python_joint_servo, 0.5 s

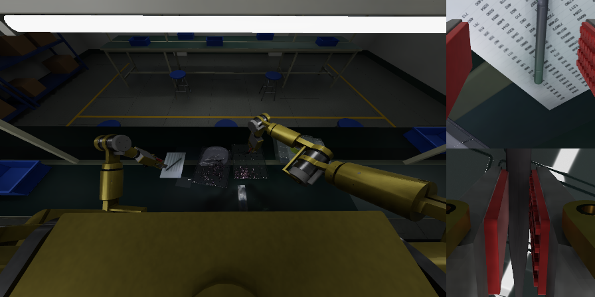R joints -45 105 -134 32 21 -73 -74, 584 -214 38, 6 2 -100, -93 -35 -6, 9. L joints -97 -95 94 -116 -7 109 -145, 442 388 117, 23 -21 -95, 67 74 0, 48. Torso joints 351. Base. Camera 63 1 839, 57 -1 -82, -1 -100 0
right.servo_j([-0.780, 1.825, -2.344, 0.565, 0.374, -1.270, -1.295])
right.gripper.move(0.009)
left.servo_j([-1.698, -1.662, 1.645, -2.019, -0.121, 1.895, -2.531])
left.gripper.move(0.048)
torso.move(0.351)
base.move(0.000, 0.000, 0.000)

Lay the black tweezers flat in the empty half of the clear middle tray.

right.servo_j([-0.760, 1.854, -2.344, 0.440, 0.379, -1.186, -1.320])
right.gripper.move(0.004)
left.gripper.move(0.050)
